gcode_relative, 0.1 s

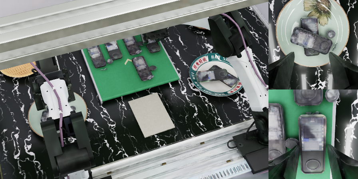R 511 -102 46, 56 -1 -83, 0 -100 1, 46. L 291 307 118, 56 1 -83, 0 -100 0, 64. Camera -522 323 1198, 57 -20 -80, -33 -94 0

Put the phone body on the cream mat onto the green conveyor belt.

T1 G91 G1 X-0.3 Y0.2 Z-0.3 A0.0 B0.0 C0.0 S1.5
T2 G91 G1 X0.0 Y0.0 Z0.0 A0.0 B0.0 C0.0 S64.4
